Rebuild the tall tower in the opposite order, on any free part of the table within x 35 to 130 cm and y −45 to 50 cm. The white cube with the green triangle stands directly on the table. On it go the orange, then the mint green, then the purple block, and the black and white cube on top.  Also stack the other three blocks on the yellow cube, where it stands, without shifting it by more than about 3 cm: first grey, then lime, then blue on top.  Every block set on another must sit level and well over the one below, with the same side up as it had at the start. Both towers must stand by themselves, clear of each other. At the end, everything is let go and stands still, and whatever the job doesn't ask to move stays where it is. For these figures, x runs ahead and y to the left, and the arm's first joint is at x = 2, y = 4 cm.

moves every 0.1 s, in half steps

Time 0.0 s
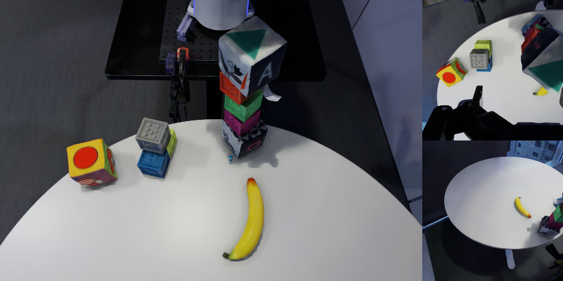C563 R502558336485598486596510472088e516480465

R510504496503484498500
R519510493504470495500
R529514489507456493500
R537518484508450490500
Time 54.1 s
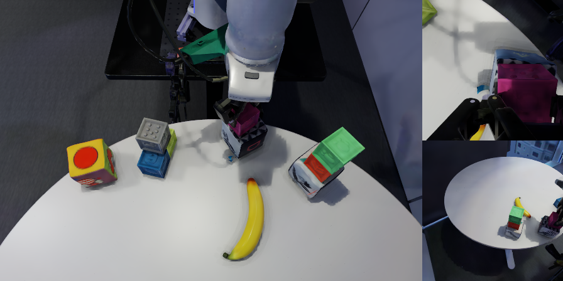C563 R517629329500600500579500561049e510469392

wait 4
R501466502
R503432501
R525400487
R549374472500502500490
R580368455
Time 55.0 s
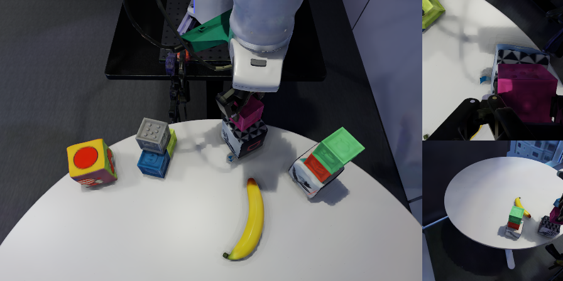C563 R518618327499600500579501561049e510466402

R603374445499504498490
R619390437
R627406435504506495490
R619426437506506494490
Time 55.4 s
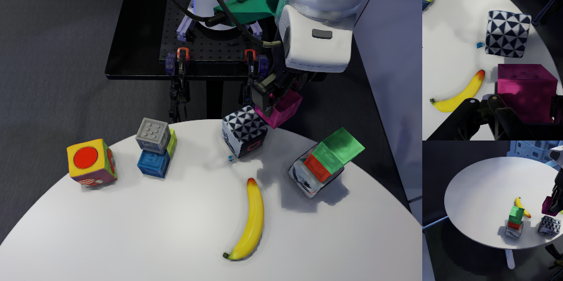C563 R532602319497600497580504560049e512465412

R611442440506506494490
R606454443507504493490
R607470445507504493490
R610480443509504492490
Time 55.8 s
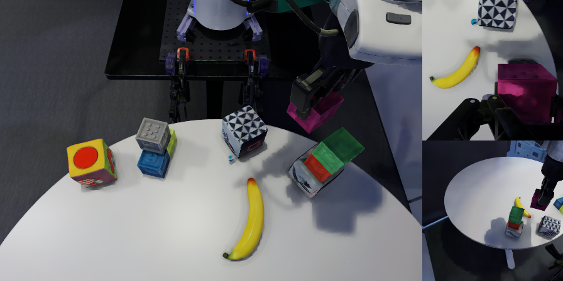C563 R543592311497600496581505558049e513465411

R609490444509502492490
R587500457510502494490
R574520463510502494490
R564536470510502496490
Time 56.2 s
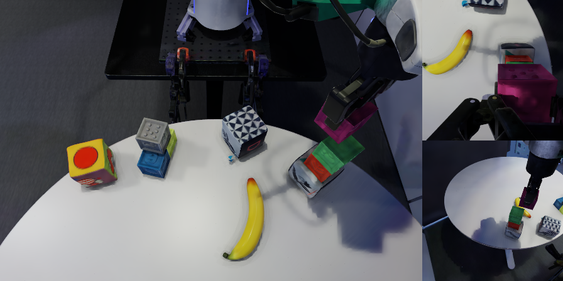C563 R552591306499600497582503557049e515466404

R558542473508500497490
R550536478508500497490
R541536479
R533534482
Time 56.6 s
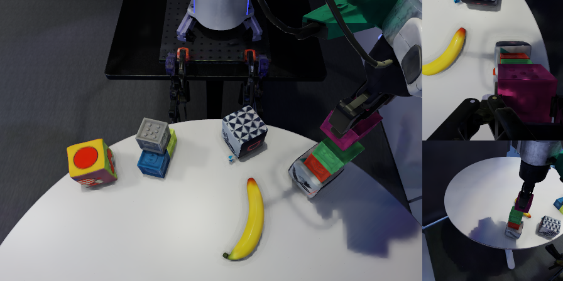C563 R555595305499600499583501556049e516467399

R529534482
R528530485
R528530485
R526530486
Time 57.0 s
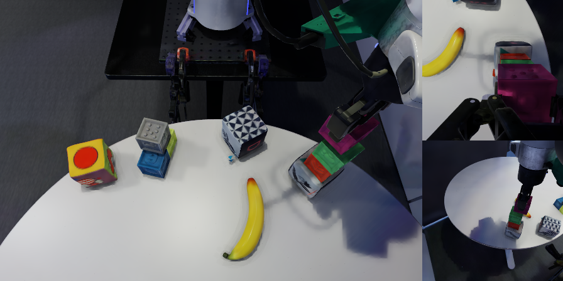C563 R555598304499600500583501556049e516468397

R526528486
R526528486
R525526487
R525522487
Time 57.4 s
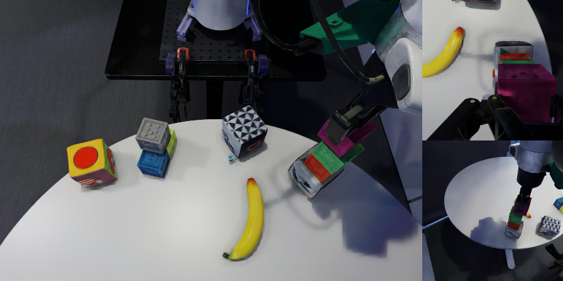C563 R556600304499600500583501556049e517468395

R526520489
R526516489
R526516489
R526514489
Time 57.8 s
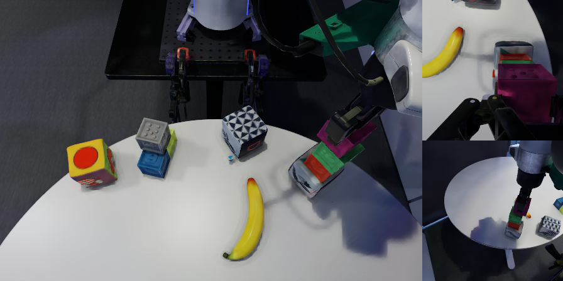C563 R556600304499600500583501556049e517468395

R526514489
R523514488
R517510489
R509506492
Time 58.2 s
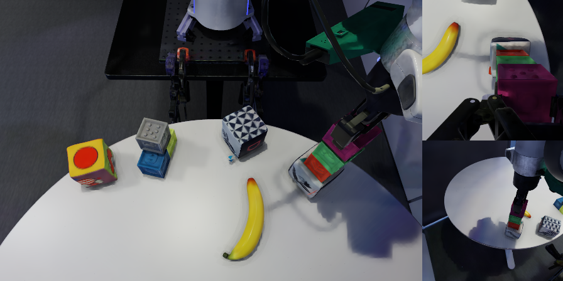C563 R559602303500600500582500557049e517469392

R502502496
hold
R497494502
R495494503
R495494503
R496494505
R496494505
R496494505
R496494505
R496494505
R496496505
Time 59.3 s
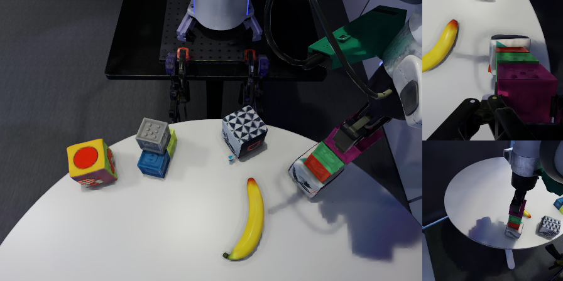C563 R559602302500600500582500557049e518470391

R496496505
R496498505
R495500508
R495502508
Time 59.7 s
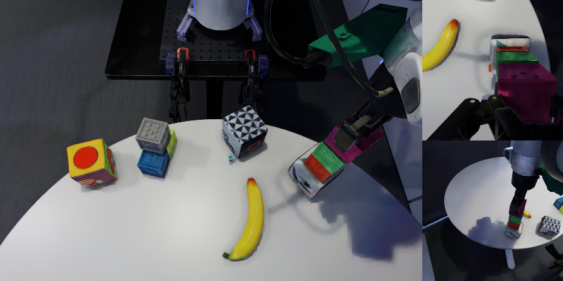C563 R559602302500600500582500557049e518469392

R496502505
hold
hold
hold
hold
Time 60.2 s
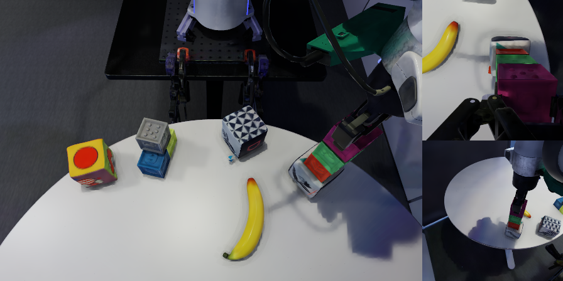C563 R559602303500600500582500557049e517469392

R499500498500500500540
R499500498500500500540
R499500498500500500540
R499500498500500500531
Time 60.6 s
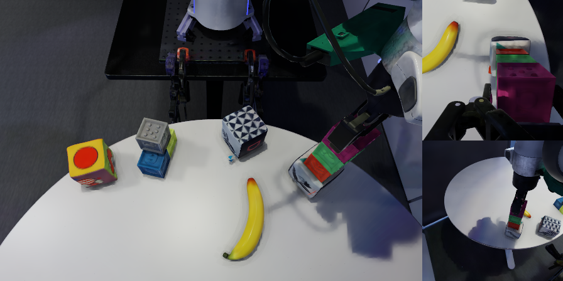C563 R559602303500600500582500557078e517469392

R500500500500500500517
hold
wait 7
R502466499
R502430499
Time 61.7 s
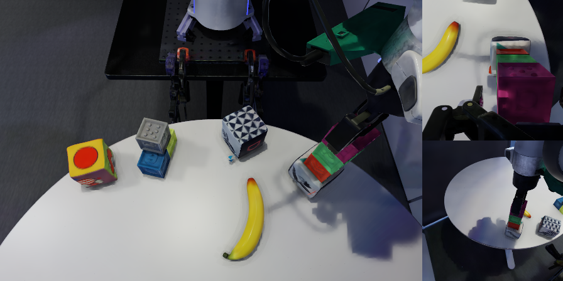C563 R558601303499600500582500557088e517469394

R483398511
R464378522499502498500
R448418537
R438468548500502493500
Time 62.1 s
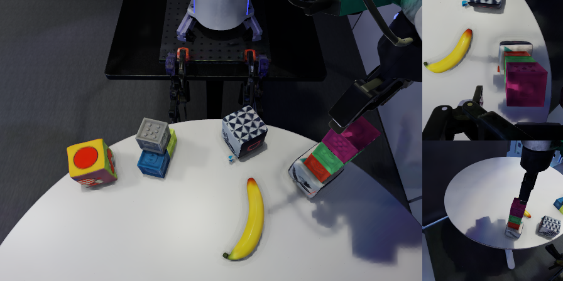C563 R553586305496600499583504556088e515466404

R433518559502502492500
R452534547504502491500
R458546538501502490500
R464552532498502489500
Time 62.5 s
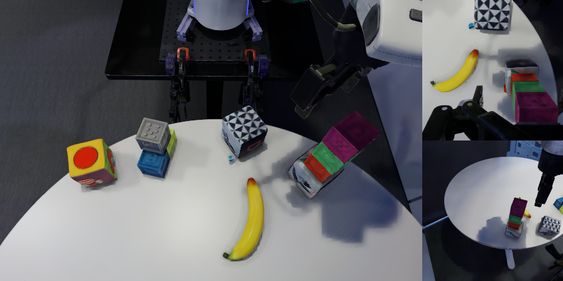C563 R543590312495600501584504554088e513465410

R457560534497502488500
R468546527498502489500
R465548527498502489500
R465550524498502489500
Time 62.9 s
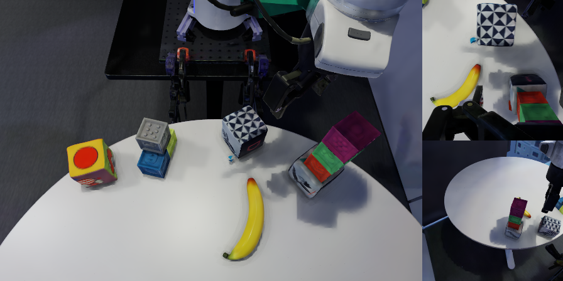C563 R536599317496600502585503553088e513465410

R460560527495502489500
R469550519496502490500
R469558519496502490500
R469564519497502492500
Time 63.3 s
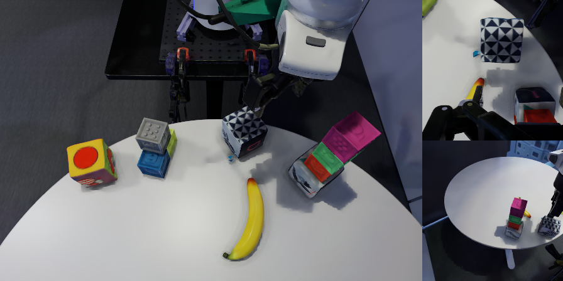C563 R529606322496600501585503552088e512465409

R464576518497502492500
R471566511499502491500
R472572508500502493500
R476572503499502494500
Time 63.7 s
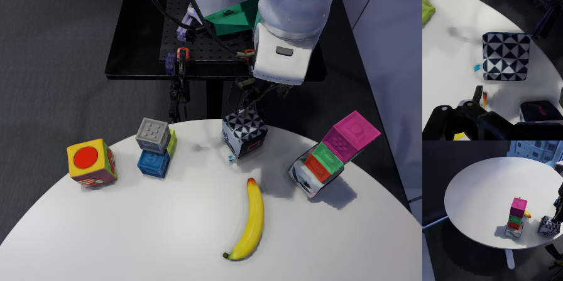C563 R525614326498600500586502551088e512465405

R478572502499502494500
R478570502
R478558499
R482550495
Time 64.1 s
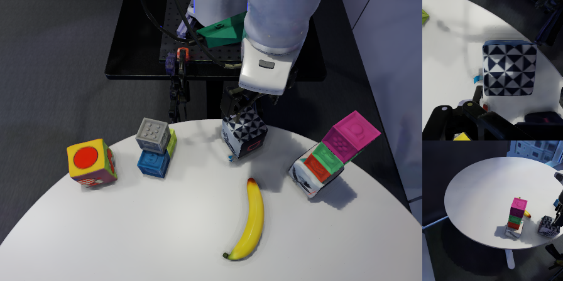C563 R522622328499600501587500549088e511467398

R486542492
R489538490
R489536490
R487534491
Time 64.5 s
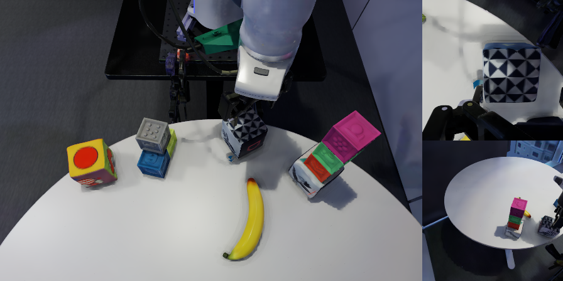C563 R522626328500600501587500549088e511468394

R487534491
R487536491
R487530491
R489526490
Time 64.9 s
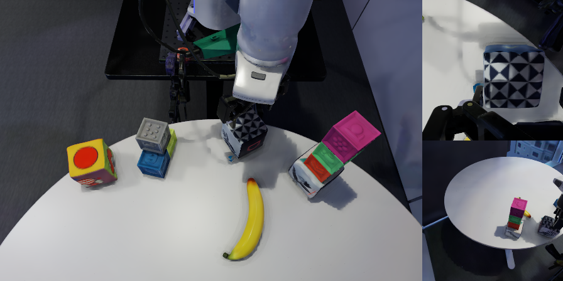C563 R521628329500600501587500549088e511469391

R491520489
R493516488
R493514488
R493514488
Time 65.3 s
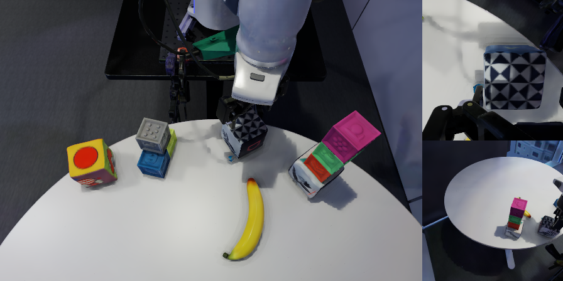C563 R521629328500600500587500549088e511469390

R494514490
R496512493
R499508494
R501502494
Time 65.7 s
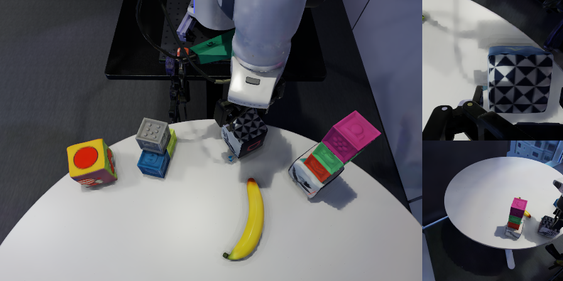C563 R519631328500600500587500550088e510470388

R503498493
R502496496
R502496499
R502496503
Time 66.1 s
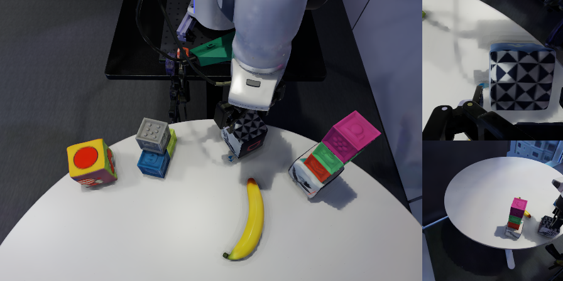C563 R520631327500600500587500550088e510471387

R502498503
R502498503
R502498503
R502498503
R500498504
R499498503
R499498503
R498498504
R498498504
R499498503
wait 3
R499506498
R500516496
R500530496
R502544496
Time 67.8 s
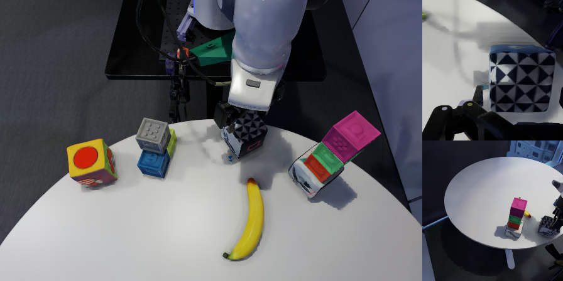C563 R519632328500600500586500550088e511471387

R504552495
R505554492
R506550491
R505546490
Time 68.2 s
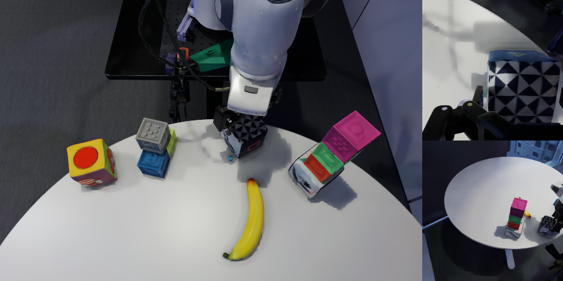C563 R519637329500600501586500551088e511473382

R505540490
R505538490
R505536490
R505532490
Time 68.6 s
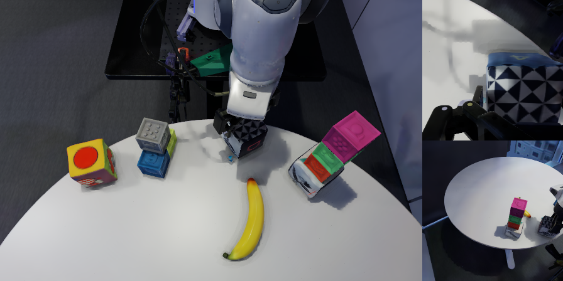C563 R519640329500600501586500551088e512475378

R507526489
R506522487
R506518487
R504516488
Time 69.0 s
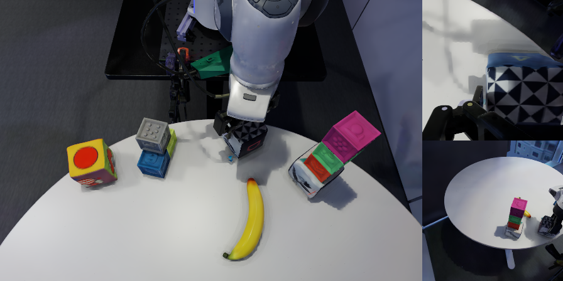C563 R519641329500600501586500551088e512476376

R505516490
R505516492
R504512495
R501508497
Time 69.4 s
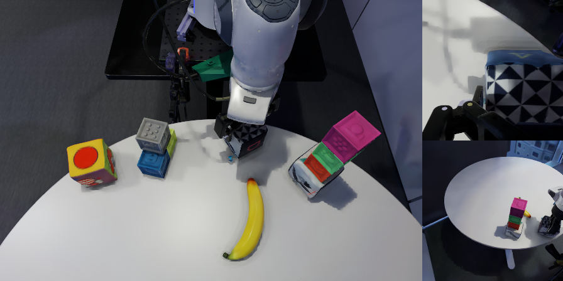C563 R520643328500600500587500550088e512477374

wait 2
R500494500
R500494500
R500494500
R498494501
R499494503
R499494503
R499494503
R499494503
R499494503
R499494503
R499494503
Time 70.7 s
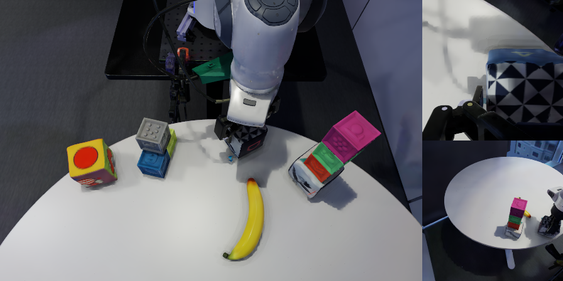C563 R520643327500600500587500550088e512478373

R499496503
R500496504
R499498506
R500500507
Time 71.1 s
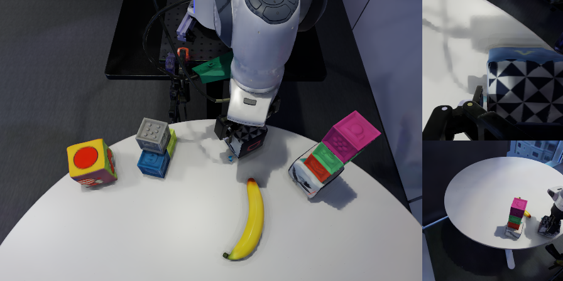C563 R520643327500600499587500550088e512478374

R499500506
hold
hold
hold
hold
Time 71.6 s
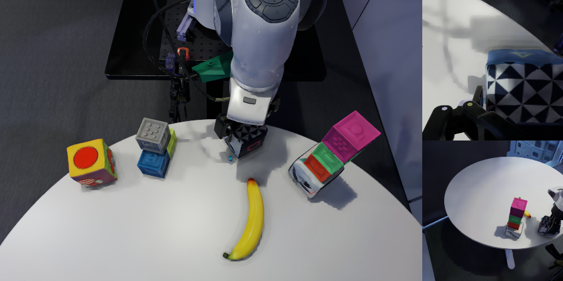C563 R520643328500600500587500550088e512478374

R500500500500500500460
R500500500500500500460
R500500500500500500460
R500502500500500500460
